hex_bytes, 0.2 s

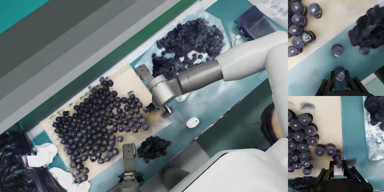R 52 1007 187, 0 100 0, 83 0 55, 18. L -47 1030 -65, -2 98 21, 100 1 7, 20. Camera 1054, 0 98 22, 100 0 0

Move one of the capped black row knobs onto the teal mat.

80980482D800800800D9D7FE7FC81B800800800CB0
